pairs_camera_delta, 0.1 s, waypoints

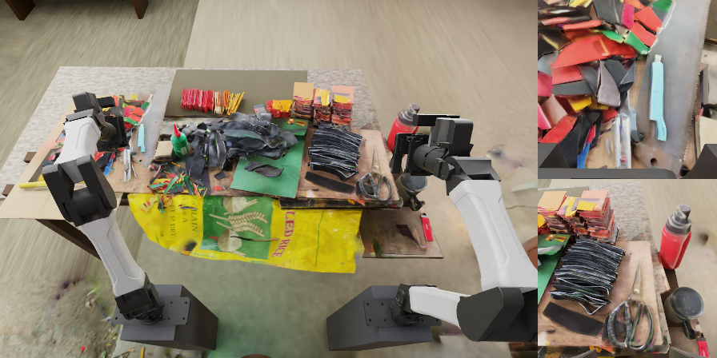R 369 -36 802, 0 -27 96, 100 2 1, 74. L -503 -102 1008, -13 -1 99, 97 -21 13, 44. Camera 879, 1 -53 -85

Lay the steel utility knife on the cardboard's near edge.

R: position x=+0 y=+0 z=+0 | L: position x=+0 y=+21 z=+11 rotation rx=-3.7 ry=+0.4 rz=-0.6 grip=-1
